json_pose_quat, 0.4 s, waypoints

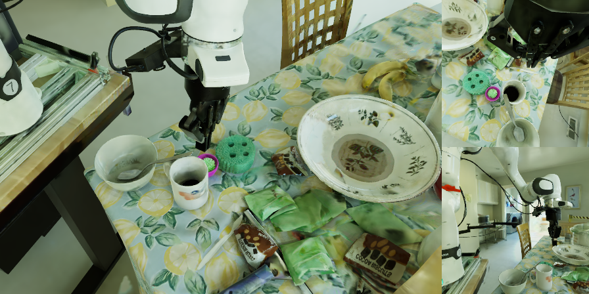R 509 28 231, -1 -19 -98, -4 -98 19, 3. Camera 729 -345 749, -28 57 -77, 90 44 0
{"arm": {"position": [0.509, 0.028, 0.231], "rotation": [0.096, 0.995, -0.021, -0.003], "gripper": 0.003}}

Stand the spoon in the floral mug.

{"arm": {"position": [0.455, 0.073, 0.198], "rotation": [0.076, 0.988, 0.130, -0.046], "gripper": 0.044}}
